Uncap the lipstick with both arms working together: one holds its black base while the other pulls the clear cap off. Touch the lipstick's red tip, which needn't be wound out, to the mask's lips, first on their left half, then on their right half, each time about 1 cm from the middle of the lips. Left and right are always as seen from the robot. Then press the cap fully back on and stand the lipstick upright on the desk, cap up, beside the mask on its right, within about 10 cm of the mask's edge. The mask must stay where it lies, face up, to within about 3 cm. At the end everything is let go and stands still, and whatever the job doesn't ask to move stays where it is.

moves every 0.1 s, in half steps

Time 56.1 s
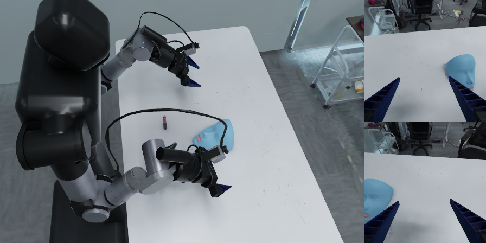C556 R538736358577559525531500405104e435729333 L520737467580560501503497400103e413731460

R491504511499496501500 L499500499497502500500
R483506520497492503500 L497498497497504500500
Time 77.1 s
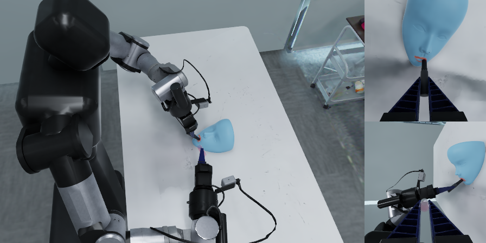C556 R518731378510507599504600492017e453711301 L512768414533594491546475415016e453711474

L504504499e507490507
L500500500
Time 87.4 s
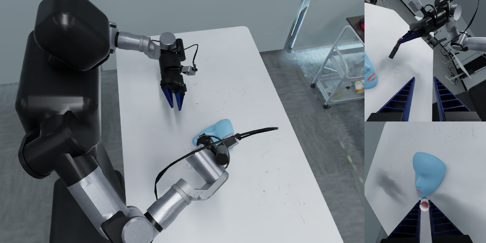C556 R528752394517571568554551433017e470702305 L496736424518516403433429476041e421711498

R521522502470490479490
R521524502470492479490
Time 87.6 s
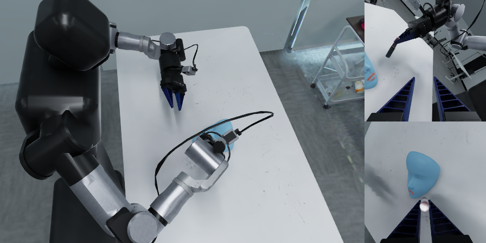C556 R531755394521577560560538430017e473701307 L496736424518516403433429476041e421711497

R521522502470492479490
R521524502468490480490 Le501510489
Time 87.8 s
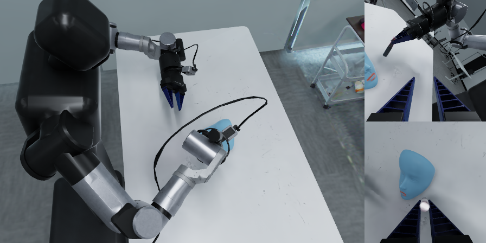C556 R533758394526581552564525428017e475700310 L495736424517516403433429476041e421711497

R521524502470490482490 Le501510489
R523524501471492480490
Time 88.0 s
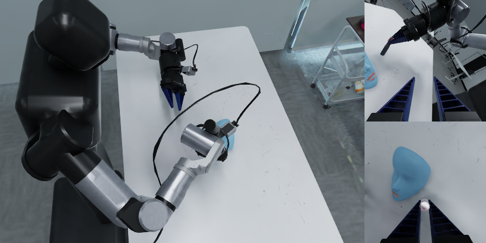C556 R536760394531585544568512428017e478699313 L496735424518516403433429476041e421712496

R513516499482496489490
R504516502490498495490
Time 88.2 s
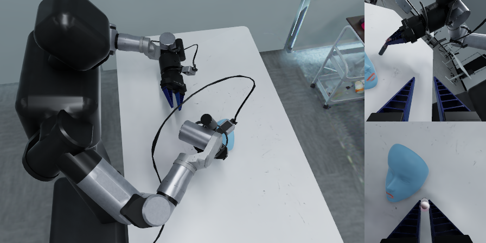C556 R537762394533586540569506428017e479699316 L496735424518516403433429476041e421712496

R507520496493500495490
R504520499493498495490
